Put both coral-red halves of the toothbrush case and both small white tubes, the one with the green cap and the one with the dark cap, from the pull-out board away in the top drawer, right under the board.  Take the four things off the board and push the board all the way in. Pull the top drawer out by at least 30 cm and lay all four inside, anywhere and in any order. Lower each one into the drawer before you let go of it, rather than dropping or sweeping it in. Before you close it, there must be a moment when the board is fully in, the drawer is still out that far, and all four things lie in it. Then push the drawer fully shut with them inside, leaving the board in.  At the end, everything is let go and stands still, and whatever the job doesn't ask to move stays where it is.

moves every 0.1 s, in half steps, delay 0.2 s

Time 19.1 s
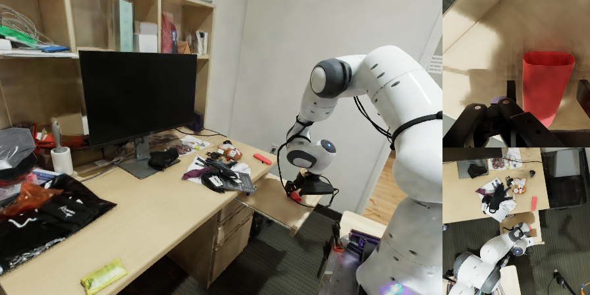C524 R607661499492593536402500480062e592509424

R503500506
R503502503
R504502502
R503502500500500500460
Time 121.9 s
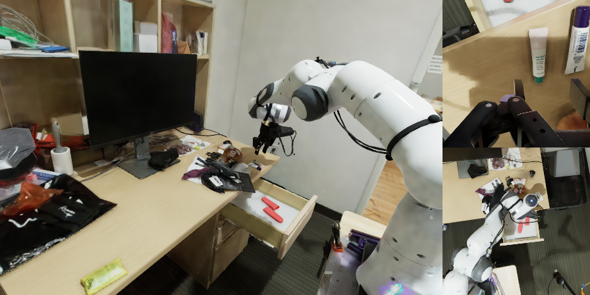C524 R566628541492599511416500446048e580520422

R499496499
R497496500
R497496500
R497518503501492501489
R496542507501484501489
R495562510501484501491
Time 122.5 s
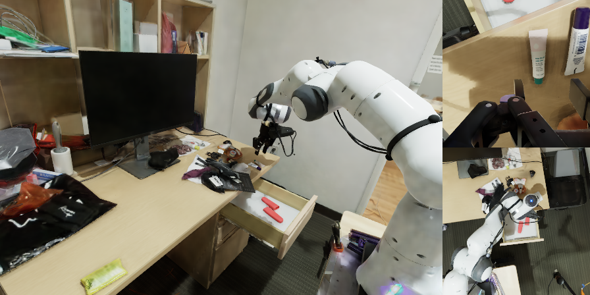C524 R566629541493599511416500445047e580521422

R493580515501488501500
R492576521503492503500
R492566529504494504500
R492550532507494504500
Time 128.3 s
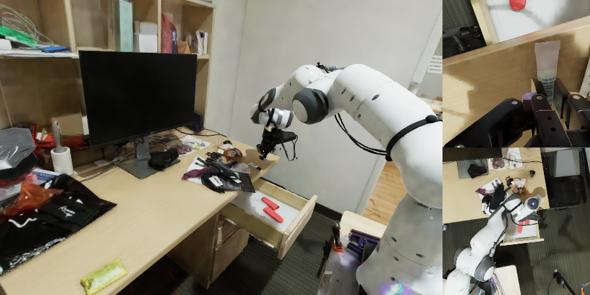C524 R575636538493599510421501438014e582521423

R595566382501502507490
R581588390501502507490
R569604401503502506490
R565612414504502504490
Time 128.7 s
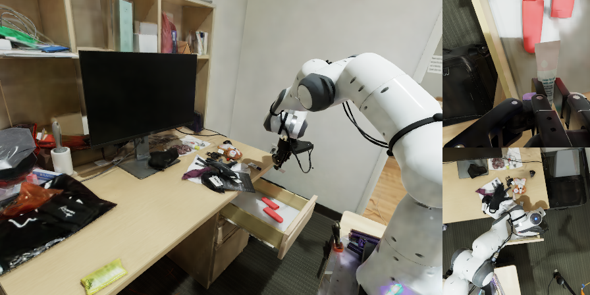C524 R593645524493599508422500438014e584515423

R559622428506502503490e546534528
R554634441506502503490e550556532
R541646456507502502490
R530654471507502502490
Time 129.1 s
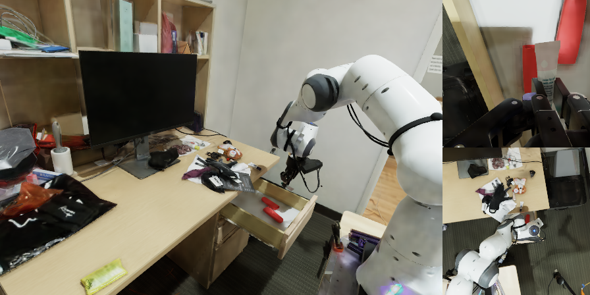C524 R602663513492599507422498437014e589519425

R512644492507504502490
R498634510508504500490
R490604521508504500490
R488578525510504502490
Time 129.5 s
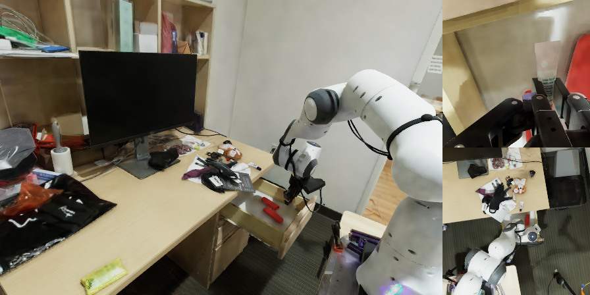C524 R606681507491599506423497437014e594530429

R489550527510506502490
R492532524510508502490
R495518521508510500490
R498510516507510502490
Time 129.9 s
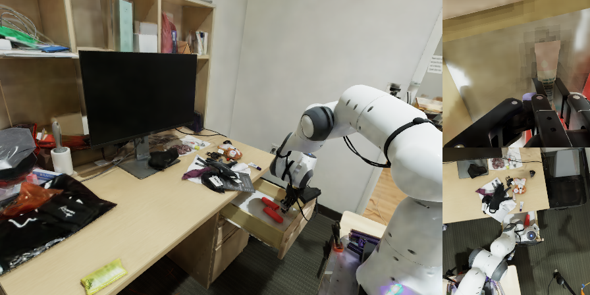C524 R605694508491599507424498435014e595542429

R500506511507510502490
R500504508507508502490
R500504506506508500490
R500504506506508500490
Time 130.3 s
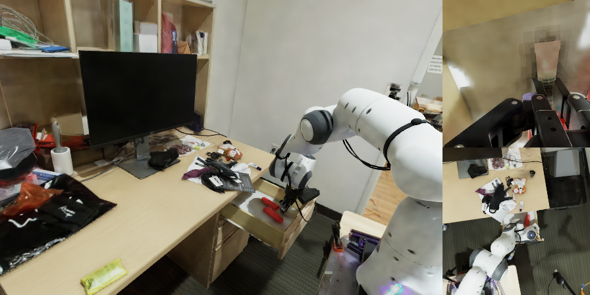C524 R605694509491599507424498435014e595544429

R500504503506508500516
R499504501503506500516
R500502500501504501516
R500500500500502500509
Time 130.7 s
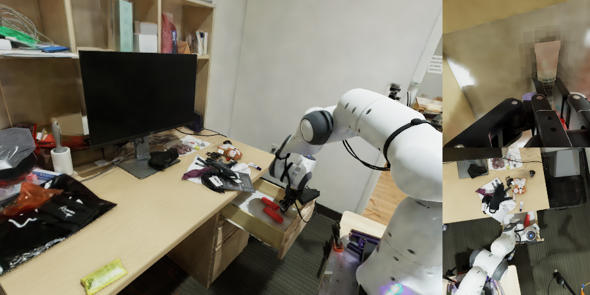C524 R605695510491599510422499438021e595545429

hold
hold
hold
hold
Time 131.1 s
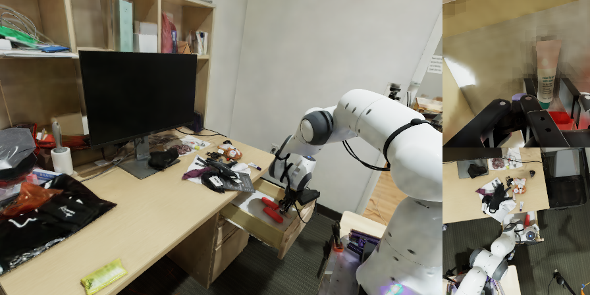C524 R605695510491599510421499439030e595543429

hold
R493466501
R484430504
R467382509496502498500
R452342504493502496500
R439318497487502493506
R434308486482502492506
R434310477480502491508
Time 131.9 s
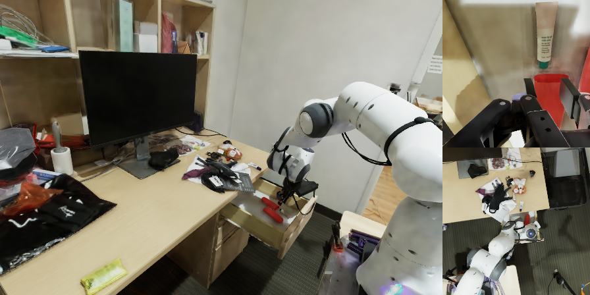C524 R599679517491599513420501440031e590534428

R441314473480502491500
R447320473480504491506
R450326473480504491500
R438340487480504491507
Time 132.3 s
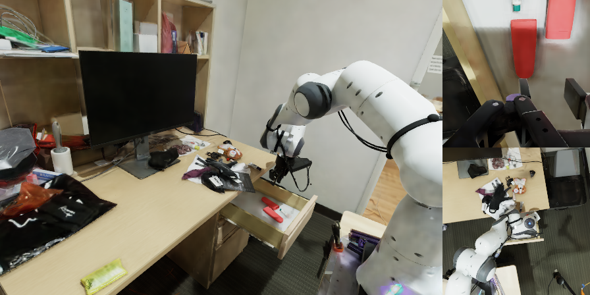C524 R586653521494599509420501440039e581518422

R425354499481506488500
R405396524483504491500
R391432548489502491500e493542513
R409476553492502491500
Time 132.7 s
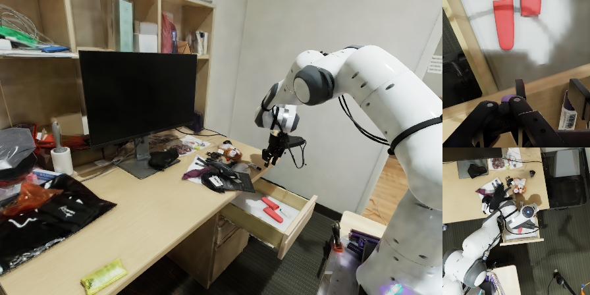C524 R575633523496600504419499442047e577509417

R432510553492500491500
R468526536492500491500
R497526523493500493500
R514518512493500493500
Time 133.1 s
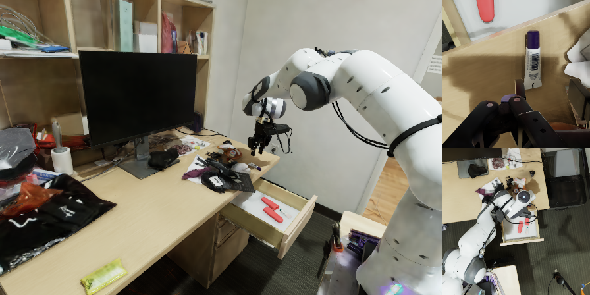C524 R558625530496600502418498442047e576513418

R514506503493500493500
R511496497494500494500
R509494495494500494500
R507496493496500496500
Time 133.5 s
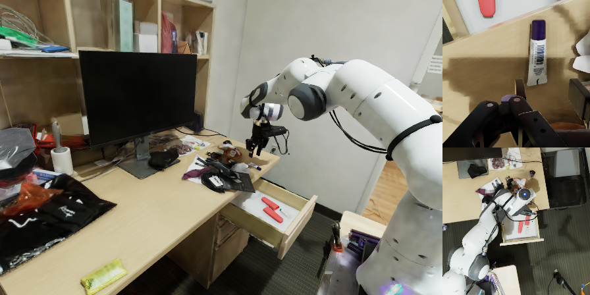C524 R558629532498600502418499442047e577520420

R507498493
R506500494
R503502497
hold
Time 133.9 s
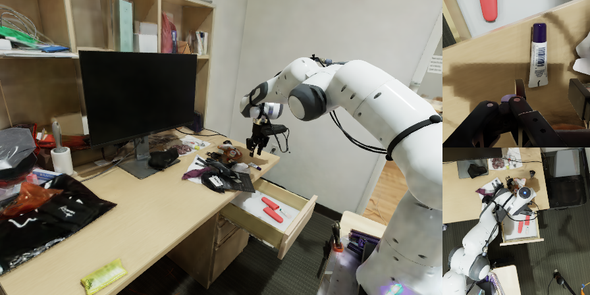C524 R559628532500600500418500442047e577520420

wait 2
R512518483500498500492
R523536469500494500492
R526560464500494500492
R525572468501492501500
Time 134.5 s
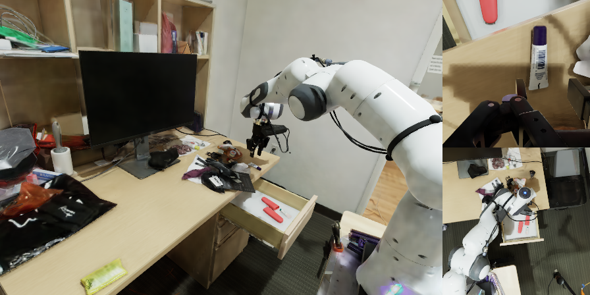C524 R559629531500600499418499442042e577520420

R513566479504494502500
R507556490506494503500
R503538500506496503500
R500526506506496503500
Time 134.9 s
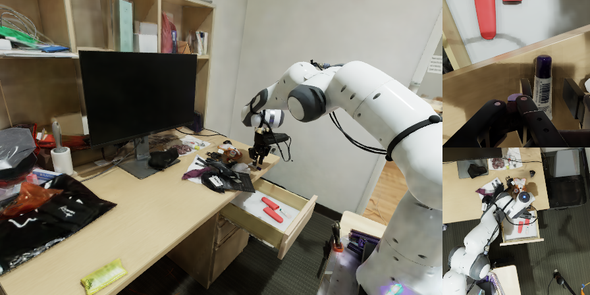C524 R562639526501600497419499441037e577521420

R500512508507498504500
R498506513507498504500
R497502511507498504500
R497502511507498504500
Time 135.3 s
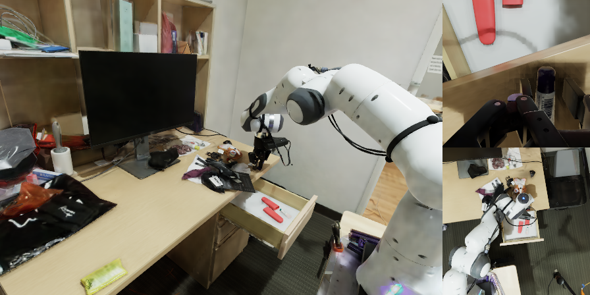C524 R563643525502600497420499441037e576523421

R497504511507498504500
R497504511507498504500
R498504507504498504463
R500504503503498503463
R501502499501498501465
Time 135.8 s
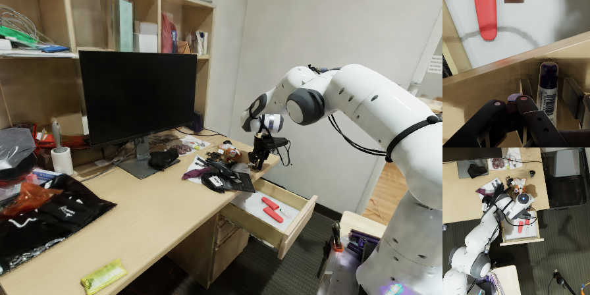C524 R563643527501600499420500440035e576523421

R501500499501498501475
R500500497500500500483
R500500494500500500484
R500500494500500500484
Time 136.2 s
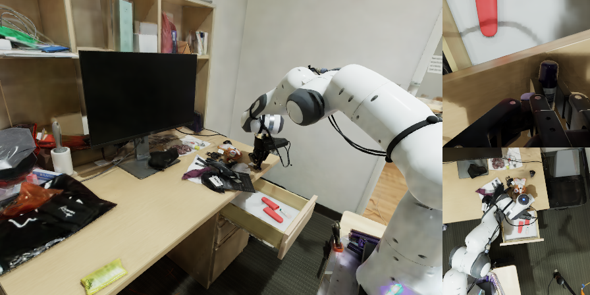C524 R563643527500600500420500439017e576524421

R500500494
R500500494
R500500494
R500500494
R500478494
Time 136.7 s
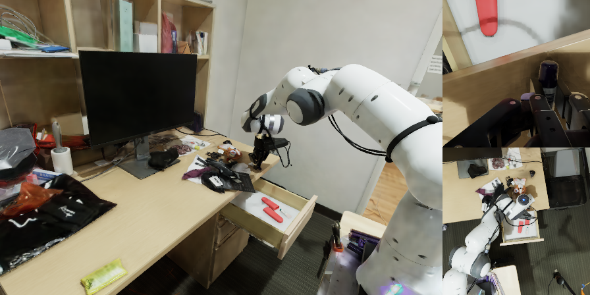C524 R563643527499600500420500439017e576523421

R500458494
R500444497
R499432499
R501442499
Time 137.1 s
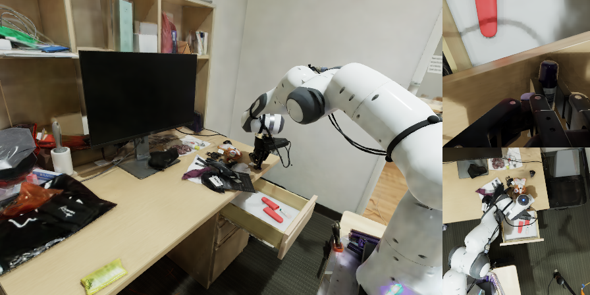C524 R563642526499600500420500440017e576521420

R504458496
R507474496
R507484496496500496490
R506488497496500496490
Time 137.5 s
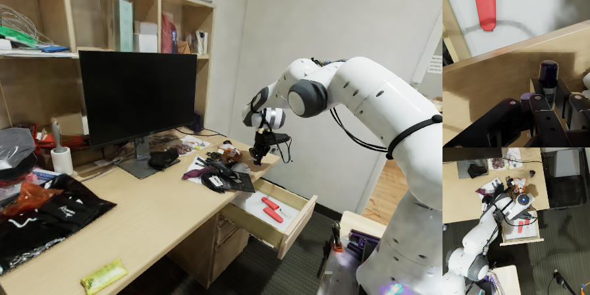C524 R562636527498600501420499440017e576517419

R504490499
R503492503
R501496504
R500498506
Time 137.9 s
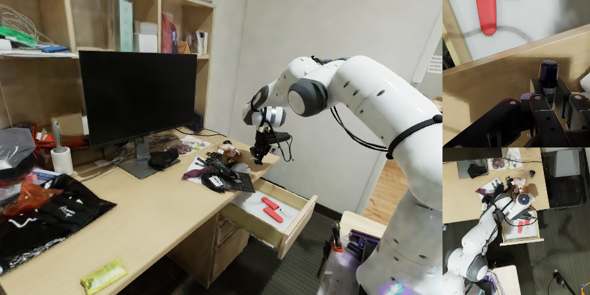C524 R563635526499600500420499439017e576517419

R498500504
R497502506
R497502506
R498502504
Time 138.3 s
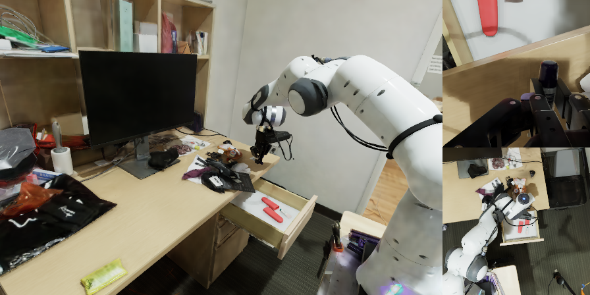C524 R563634526500600499421499439017e576516419

R498504504
R500506503
R500506503
R500506503
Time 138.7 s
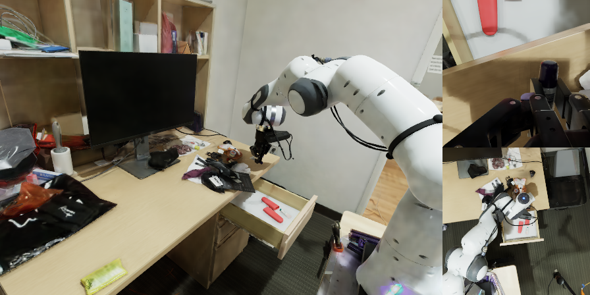C524 R563634526500600500420500440017e576517419

R500506503
R500504503
R500502503
hold
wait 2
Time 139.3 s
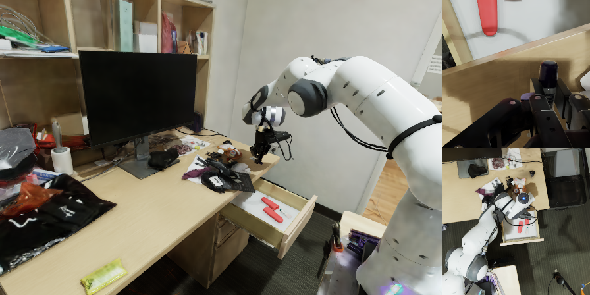C524 R563634526500600500420500440017e576517419

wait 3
R525494479
R548488460
R581490423
R603486394
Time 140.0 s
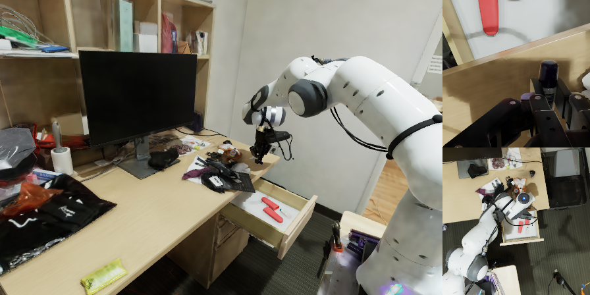C524 R564635526500600499420500440017e576515418

R603502364504498499490
R590518343507496496490
R564548332510496493490
R544572331512496492490
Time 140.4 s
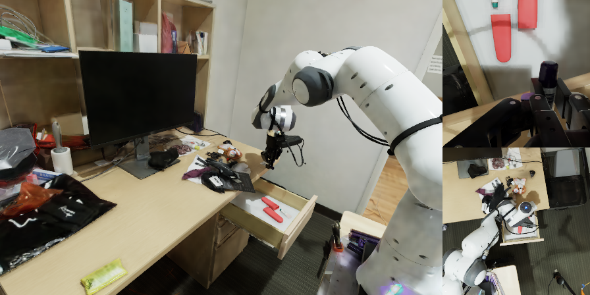C524 R578637517502600499420501440017e576509416

R531594344513496490490
R528608361513494490490
R530620386512496492490e491534511
R534630410512496492490
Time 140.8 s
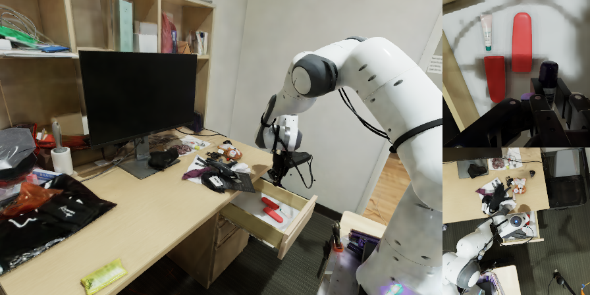C524 R584652494507600503421507440017e573505412

R534644434510498493490
R534652454507498496490
R530646474506498497490
R523638492507498499490
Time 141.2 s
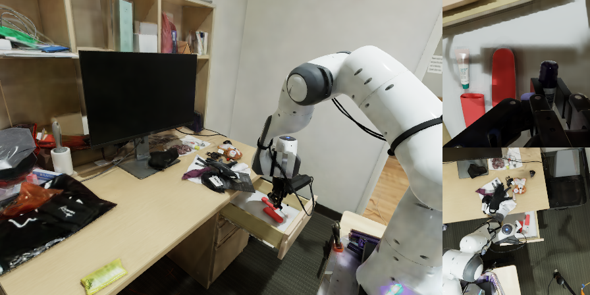C524 R586670482510599505421511439017e572513415

R517606506510498499490
R512580510510498499490
R510550513509498497490
R507528513507498499490
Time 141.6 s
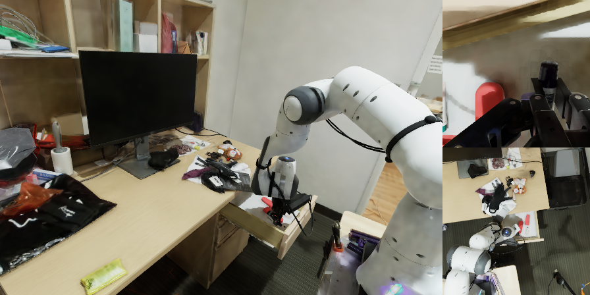C524 R588689478510599504421511439017e574528420

R507512510507498499490e504516504
R510502507507498499490
R511498503507498499490
R513496502506498497490
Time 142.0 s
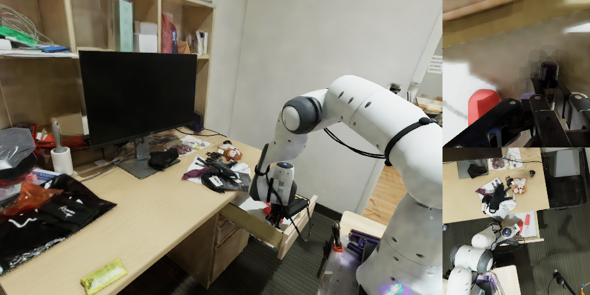C524 R587695479510599505422511439017e575534421

R514496500506498497490
R514496500506498497490
R511498497506498497516
R510498493503498497516
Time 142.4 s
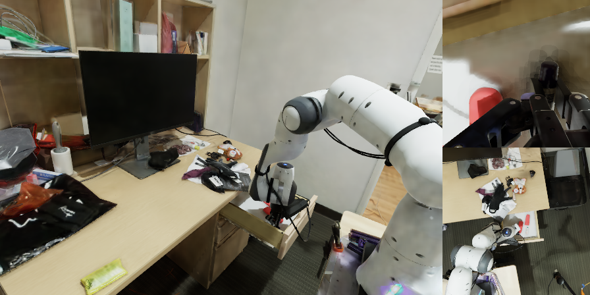C524 R588695480510599507421512439017e575534421

R507498493501500499516
R503496494500500500509
R500496497
R499496499
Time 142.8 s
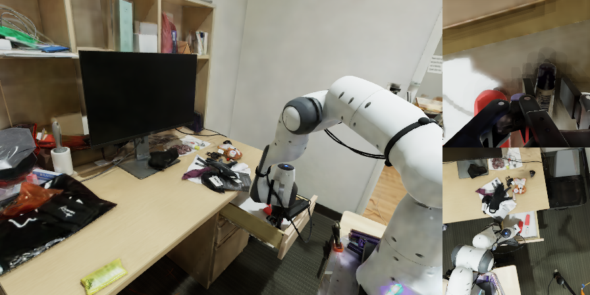C524 R589695479511599509422514439033e576535422

R499496499
R499496499
R497496500
R497496500
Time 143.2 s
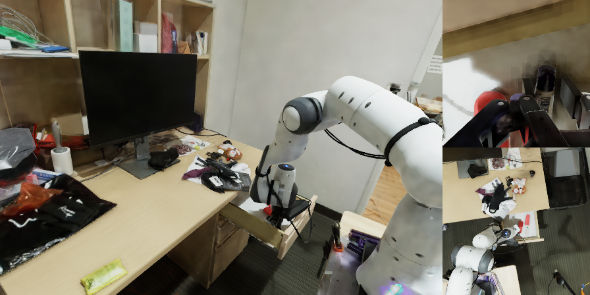C524 R589695479511599509422514439033e576535422

R499496499
R499496499
hold
hold
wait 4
